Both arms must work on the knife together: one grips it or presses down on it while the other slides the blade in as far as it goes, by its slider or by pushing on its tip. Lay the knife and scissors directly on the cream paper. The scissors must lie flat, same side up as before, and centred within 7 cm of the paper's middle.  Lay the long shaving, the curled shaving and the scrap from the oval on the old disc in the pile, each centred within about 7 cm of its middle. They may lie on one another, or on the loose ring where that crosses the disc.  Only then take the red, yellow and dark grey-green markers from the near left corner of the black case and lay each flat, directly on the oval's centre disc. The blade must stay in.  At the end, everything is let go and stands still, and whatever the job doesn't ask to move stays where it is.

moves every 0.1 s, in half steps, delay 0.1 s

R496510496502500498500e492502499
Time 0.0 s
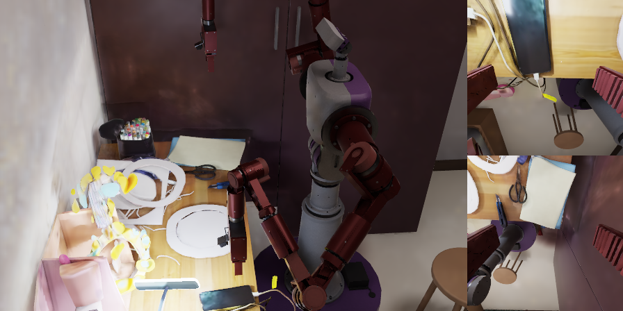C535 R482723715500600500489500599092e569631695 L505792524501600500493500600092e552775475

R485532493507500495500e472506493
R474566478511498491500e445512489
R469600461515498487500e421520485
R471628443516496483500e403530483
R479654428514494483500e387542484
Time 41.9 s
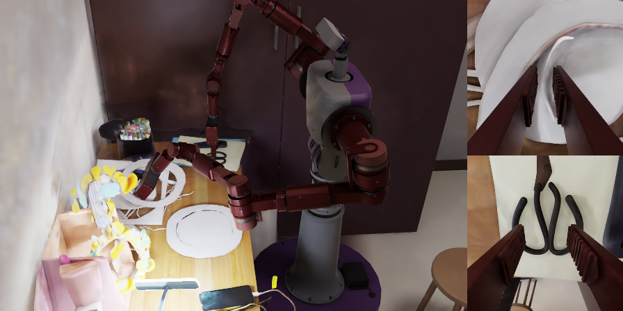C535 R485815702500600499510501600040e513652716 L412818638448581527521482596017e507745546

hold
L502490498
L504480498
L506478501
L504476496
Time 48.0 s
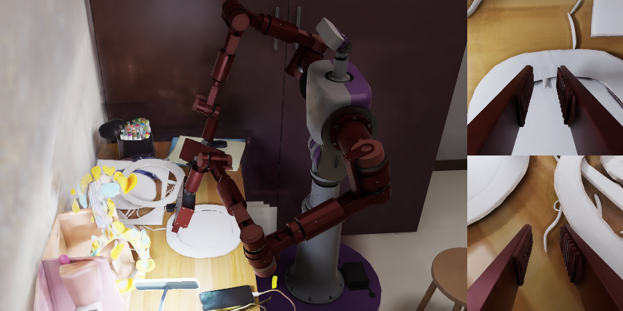C535 R463817646466580451418500557025e508667691 L452817586465594500499499600021e517755504

R500520500 L500522500
R500520500 L500522500
R500522500e480518520 L500522500
R500516500e479514526 L500516500
R500510500 L502510500
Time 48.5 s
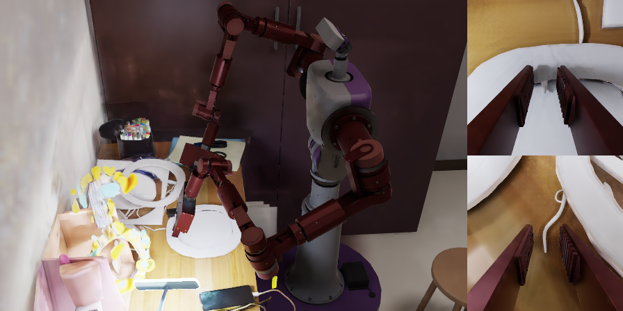C535 R463823646466580451418500557024e504672693 L452822587465594500499499600021e518757505

R500506500500500500475 L502506500500498500479
R500504500500500500475 L500504500500498500479
Re493502515
Re495500516
hold
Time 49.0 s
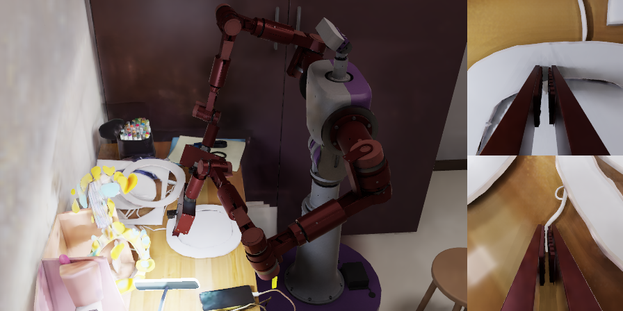C535 R463824646466580451418500557002e502673696 L452823587465594500498499600005e518758505

hold
R502490498504500496498 L500488500
R504480496511500493498 L500476500
R511484495509500495498 L500474500
R517490492e506488505 L500472502
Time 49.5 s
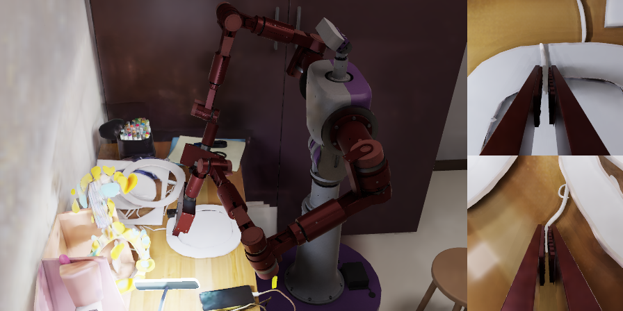C535 R464822646469584455418501558002e503670698 L452821586466594500498500600005e517757505

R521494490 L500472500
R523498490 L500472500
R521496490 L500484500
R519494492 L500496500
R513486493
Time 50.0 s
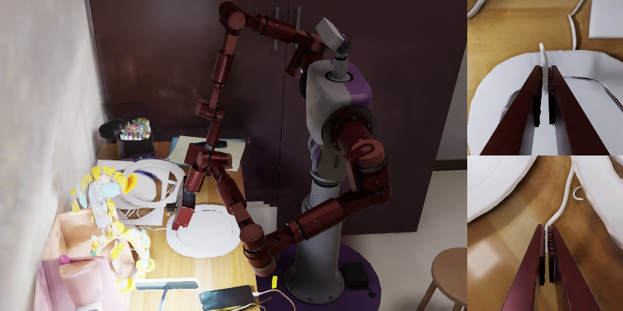C535 R469821644469584455418501558002e505668695 L452815586466594500498499600005e516754505

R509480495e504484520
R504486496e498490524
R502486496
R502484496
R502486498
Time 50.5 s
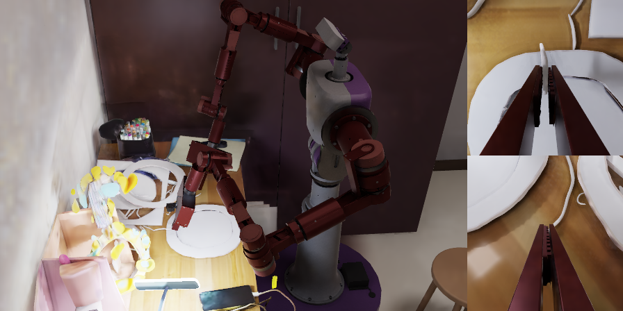C535 R471817642469584455418501557000e507665697 L452815586466594500498499600004e516754505

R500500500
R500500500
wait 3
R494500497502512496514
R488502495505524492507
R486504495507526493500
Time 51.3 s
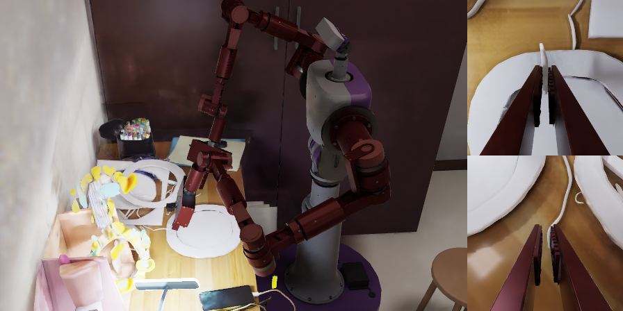C535 R471816642469585458422502563007e508663697 L452815586465594500498499600004e516754505

R486504495507524493500
R492502495502512496505
R492500495502512496510
R490502495505518494507
R492502495504516496500
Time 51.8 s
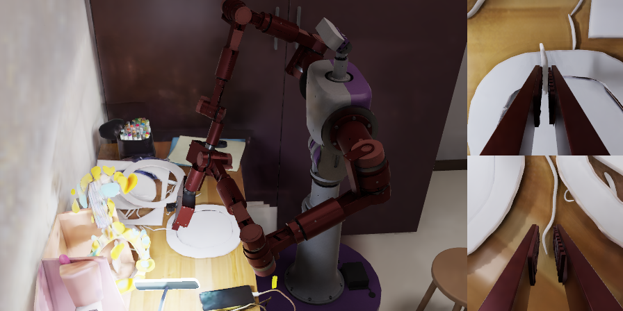C535 R468817641467589469435503576013e510663692 L452815586465594500498499600004e516754505

R492502497504514496505
R492502497502514496505
R494502497502514496500
R494500495502512496500
R494500495502510496506
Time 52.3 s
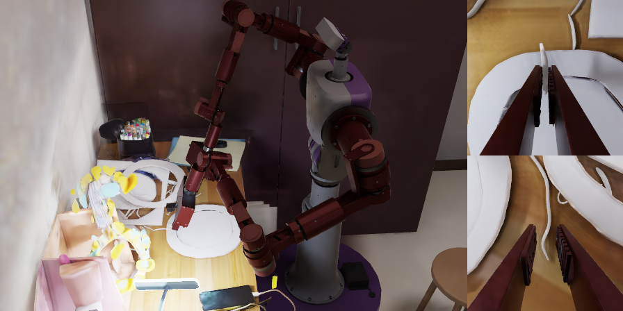C535 R465817641466591476446502584018e512663688 L452815586465594500498499600004e516754505

R496502498502510496506
R496502498502510498500
R496500498502508498500
R496500498502506496500
R496502498502508498500
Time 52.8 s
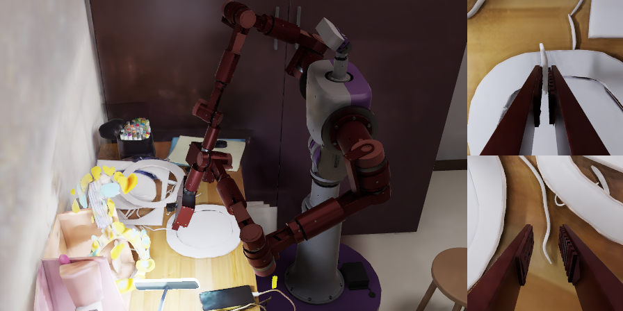C535 R464817640467592481454501589024e513664686 L452815586465594500498499600004e516754505

hold
R498500500500504498506
R496500500500506496506
R496500498502508498500
R496500498502508498500
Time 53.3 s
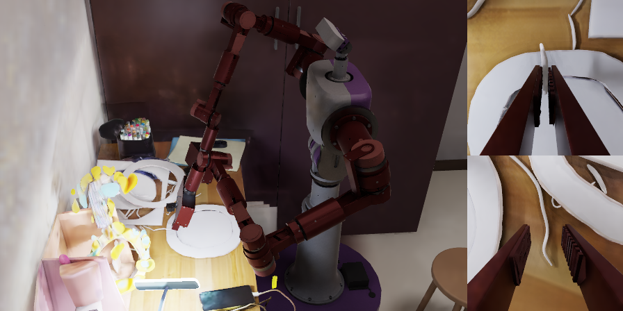C535 R463817640467593484460501591029e512665685 L452815586465594500498499600004e516754505

R496502498502506498500
R496502498500508498500
R496500498500508498500
hold
hold
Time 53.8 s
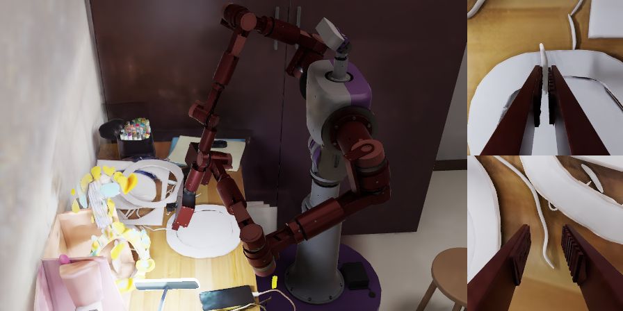C535 R462817639468594487466501594029e513665683 L452815586465594500498499600004e516754505

hold
hold
R502510502
R504518502502502498500
R502520500
R502518500
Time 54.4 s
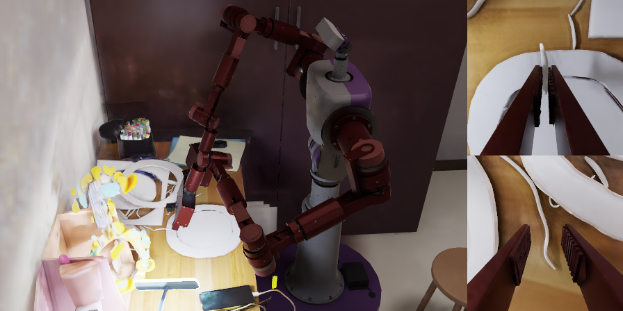C535 R462820639468594488467500594029e512667682 L452815586465594500498499600004e516754505

R502510502
R500510500
R500514500
R500514500
R500510500
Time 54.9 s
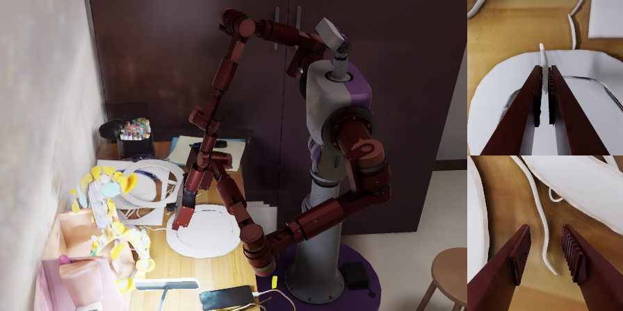C535 R463823640469594489467500594029e512669680 L452815586465594500498499600004e516754505

R502510500
R500506500500500500470
R500502498500500500470
R498500500500500500490
R502498500e495498510
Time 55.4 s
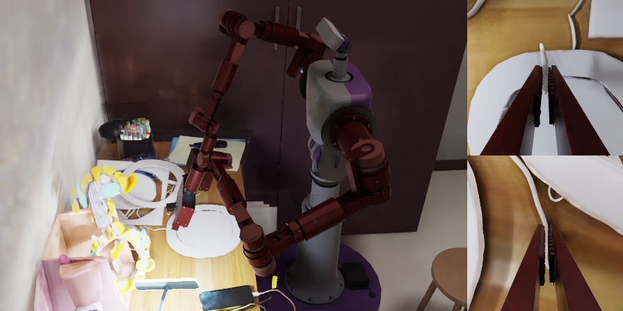C535 R462825640468594489467500594002e511670680 L452815586466594500498499600004e516754505

hold
hold
R502492498505500494498
R504484498511500491498
R504488496507502495498
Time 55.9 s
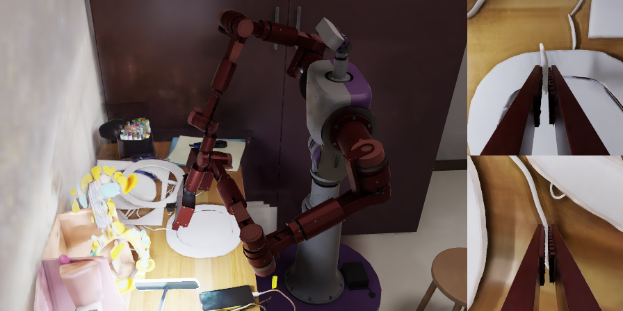C535 R463823639471595491467498594002e510670682 L452815586466594500498499600004e516754505

R504496496
R504498498
R504498498
R502498498e491502511
R502498498e491502513
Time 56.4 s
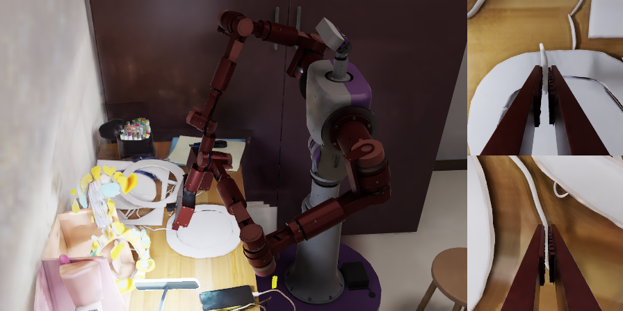C535 R464822638473596493468498595002e510670682 L452815586466594500498499600004e516754505

hold
R502498500
R502498498
R502498498
R502498498
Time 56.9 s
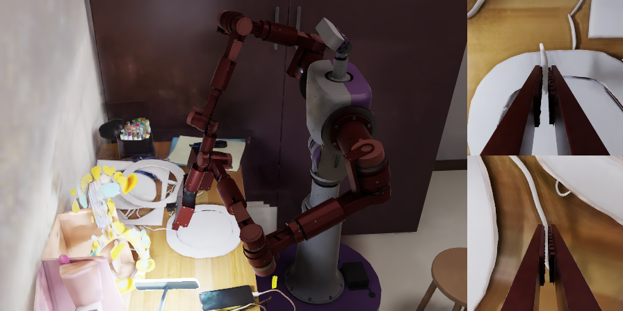C535 R465822638473596493468498595002e509670683 L452815586466594500498499600004e516754505

R502498498
R502498498e491502511
R502498498e489504513
hold
hold
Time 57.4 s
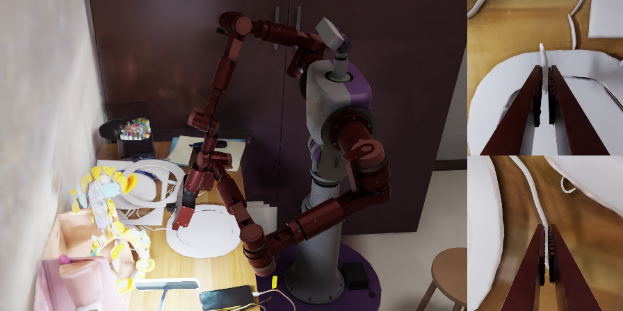C535 R466822637473596493467498595002e509670684 L452815586466594500498499600004e516754505

hold
hold
R498488502
R500478500
R500476500
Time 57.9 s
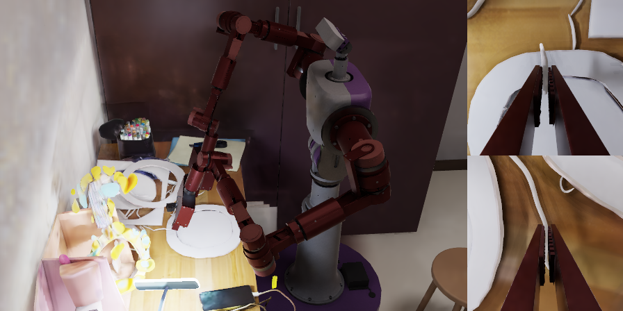C535 R466821637473596493468498595002e509669685 L452815586466594500498499600004e516754505

R498476500
R498476500
R500476500
R500476500e496490524
R498474500e494490526
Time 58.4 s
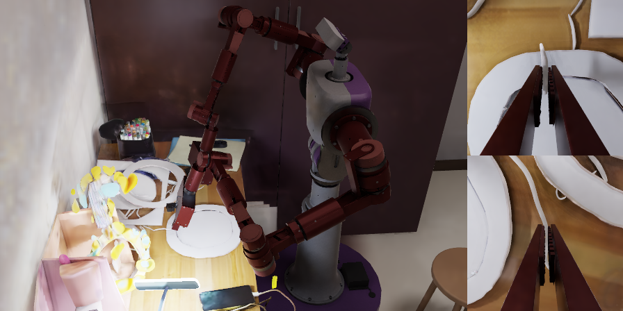C535 R466814637473596493468498595002e510665688 L452815586466594500498499600004e516754505

R498476500
R500476500
R500486500
R500496500
hold
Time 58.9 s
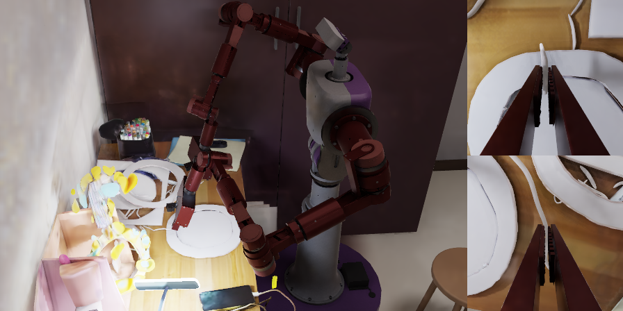C535 R466809637473596493468498595002e510663692 L452815586466594500498499600004e516754505

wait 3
R484498497e491506505
R449496487498506502498e474522516
R403492485494514503498e455542532
R365494500491520505498e442558545
R345498524493528505498e439572551
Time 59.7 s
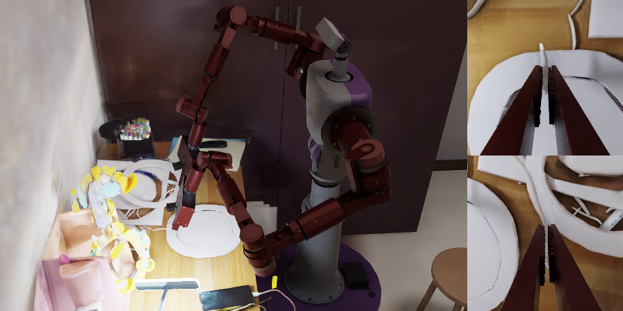C535 R451807635470595492474500597002e504669697 L452815586466594500498499600004e516754505

R342506554496532504498e441578553
R358516575498532502498e449576550
R390516578502528502498e464562541
R436514558502518502498e479538526
R478508524500506500498e493514509
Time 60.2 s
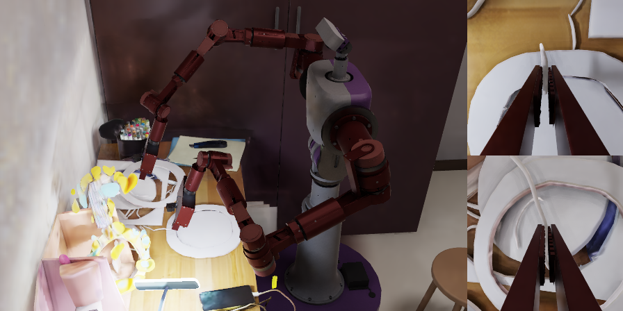C535 R415809651466594499500501600002e491686709 L452815586466594500498499600004e516754505

R496502504
hold
hold
hold
R500510500
R500518500
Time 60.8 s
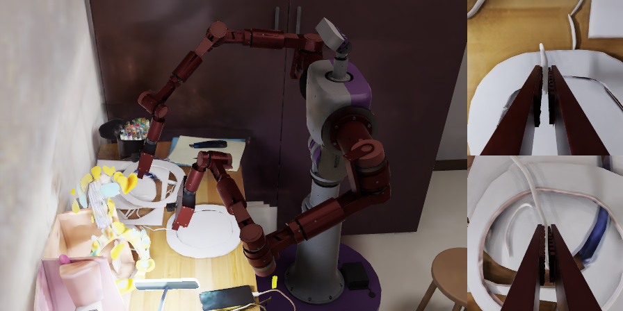C535 R414810653466594500502501600002e490688710 L452815586466594500498499600004e516754505

R502518500
R500512500
R500510500
R500506500500500500519
R500502500500500500519
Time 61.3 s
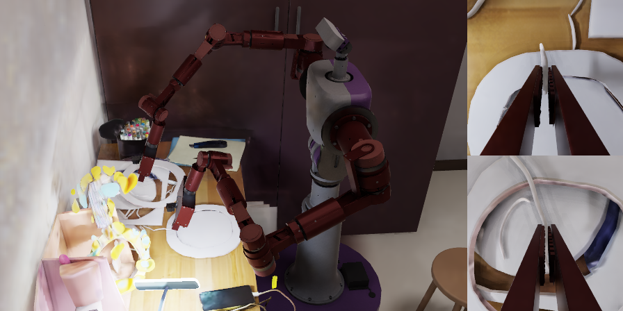C535 R415814653467594500502501600008e490690709 L452815586466594500498499600004e516754505

R500500500500500500507
hold
R500490500
R502480498
R504478500
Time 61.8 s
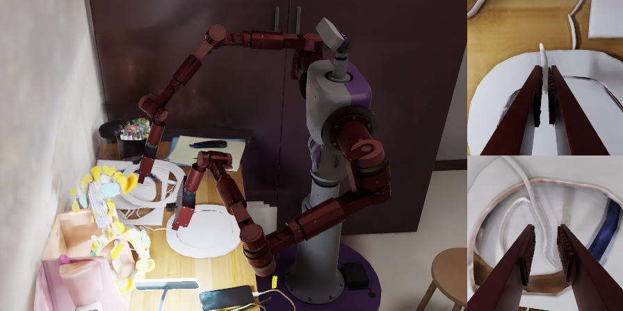C535 R415813653466594500502501600021e490689709 L452815586466594500498499600004e516754505

R502476500
R504476500
R504476500
R502486500
R500496500
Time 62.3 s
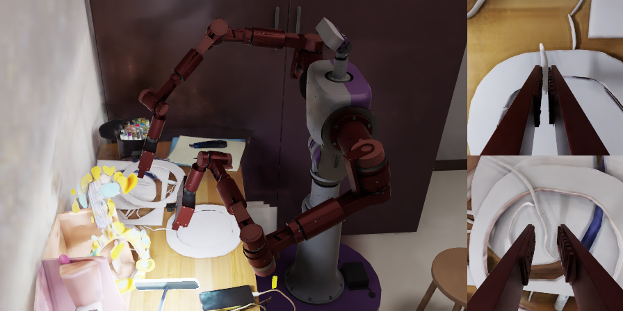C535 R415807653466594500501501600021e491685710 L452815586466594500498499600004e516754505

hold
hold
R488484523503498508500e508482505
R462444581514494525500e527436517
R449402642523488538500e551396531
R456378671524486540500e573378539
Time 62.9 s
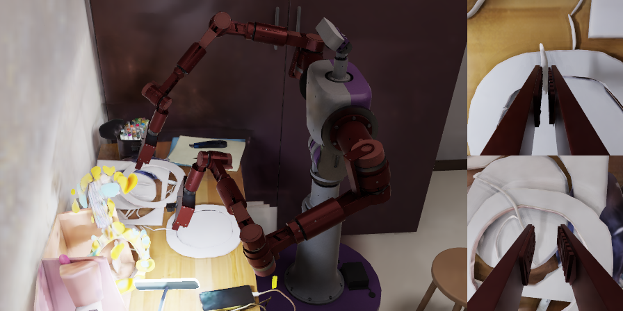C535 R411799664455589504498494600021e495677713 L452815586466594500498499600004e516754505

R479388663521488532500e575390537
R494422608512494519500e556428527
R500468544503498506500e523472512
R497490508
hold
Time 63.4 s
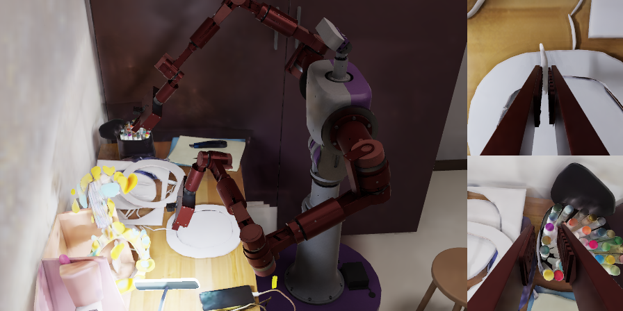C535 R406780693437577511494481598021e508657720 L452815586466594500498499600004e516754505

hold
hold
L493502509500502500496e497498506
L479506536502510500496e488492525
L458512568504518502496e478484546
L439512597506524505496e470476567
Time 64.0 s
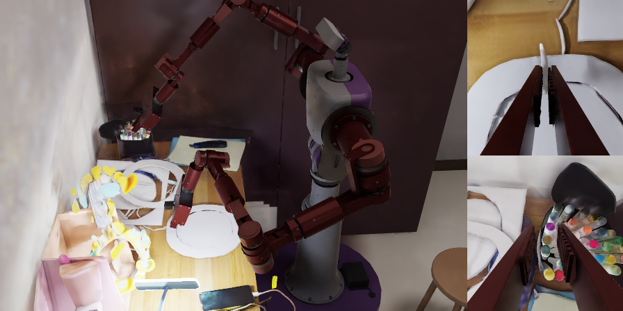C535 R406780693438577511494481598021e508657720 L449817592465594503503498600004e514753509

L423506615507528507496e468468585
L410496622507528513496e469464596
L406484624506528519496e474460602
L407472620506528521496e481460601
L410460608504526522496e489462595
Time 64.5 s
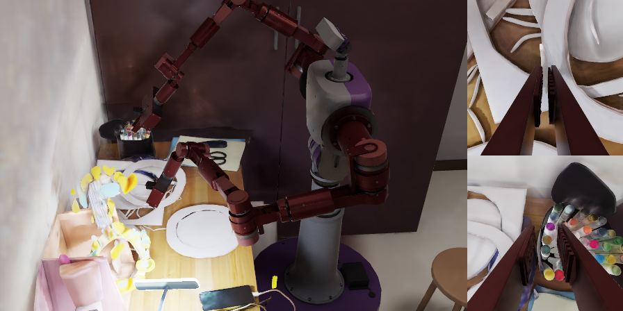C535 R406780693438577511494481598021e508657720 L426816623458589518530495595004e507745531

L423454591502520522496e494466584
L443458569502516520496e498474562
L466472541501510512497e501486534
L489488515e501494516
L498498504
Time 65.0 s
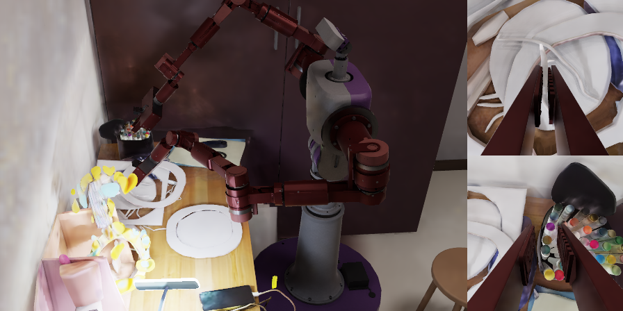C535 R406780693438577511494481598021e508657720 L411807641448581527545499589004e506738548

hold
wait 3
L500510500
L500518500
L500520500
L500522500
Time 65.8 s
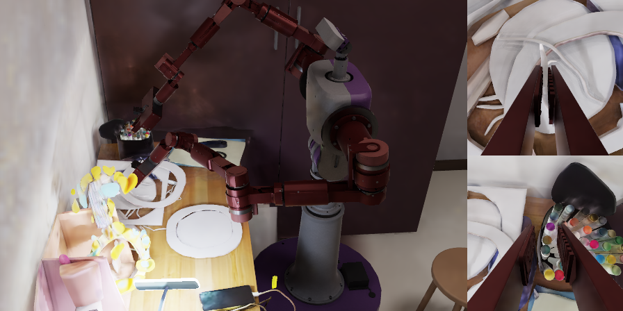C535 R406780693438577511494481598021e508657720 L411809641448581527545499589004e506738548

L502522500
L500522500
L500522500
L500520500
L500512500
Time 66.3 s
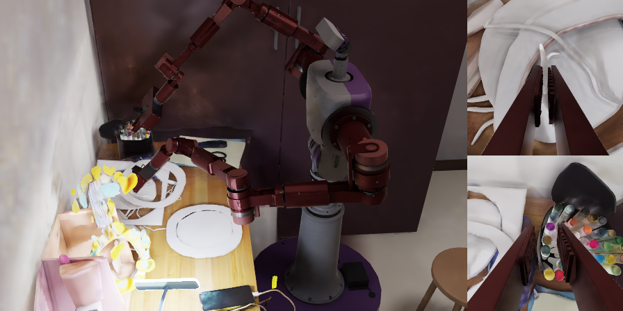C535 R406780693438577511494481598021e508657720 L411815641448581527545499589004e507741549

L500508500
L500508500
L500506500500500500518
L500504500500500500518
L500502500500500500506
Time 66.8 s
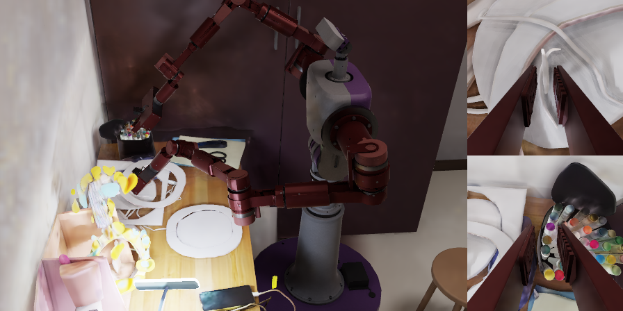C535 R406780693438577511494481598021e508657720 L411817641448581527545499589018e507742550

Le498490500
L502490500e495484493
L504478498
L504476496
L504476496
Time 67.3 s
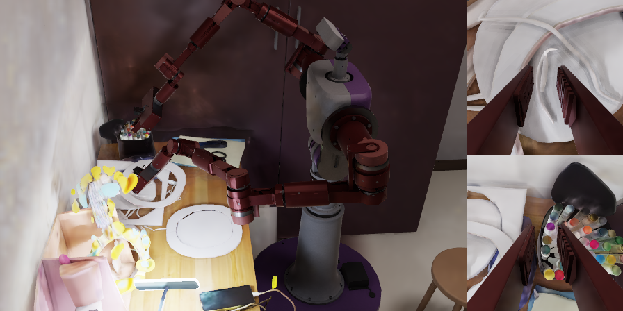C535 R406780693438577511494481598021e508657720 L412815641448581527545500589021e506740549

L504476496
L504476498
L502488498
hold
hold
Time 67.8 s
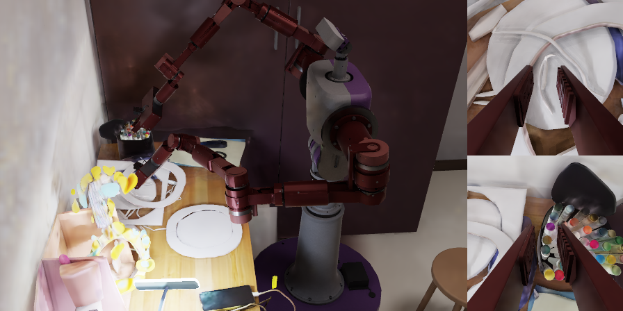C535 R406780693438577511494481598021e508657720 L412810640448581527545500589021e505738546

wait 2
L507504495500498498500e501502494
L526510478501496490500e500510474
L550518456502496482500e501520450
L572520436500494476500e505528426
L590512418501492472500e510536409
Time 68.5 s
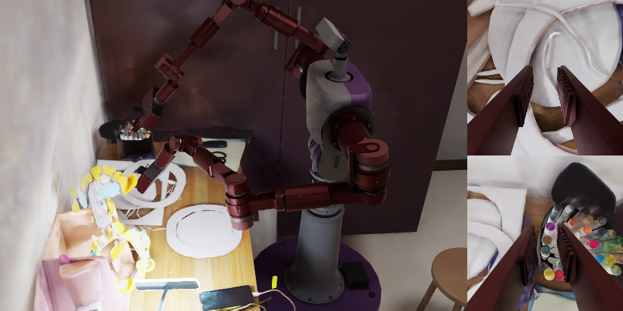C535 R406780693438577511494481598021e508657720 L420812634455585526543495590021e506740538

L600498397501490472500e520542393
L604478377500490474500e531544380
L607464361498492478500e542546377
L605452347496492484500e554544376
L600444336493490489500e563538383
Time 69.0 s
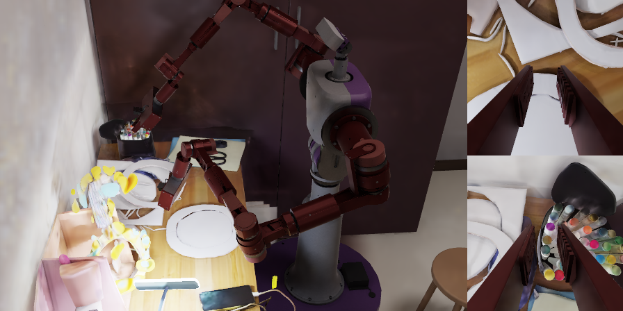C535 R406780693438577511494481598021e508657720 L448806602474594522533487594021e514751510

L596442330491490493500e568532390
L592444336488490497500e569526402
L582448349486488501500e568520418
L570458374488490503500e558514433
L553470408492492503500e547508452
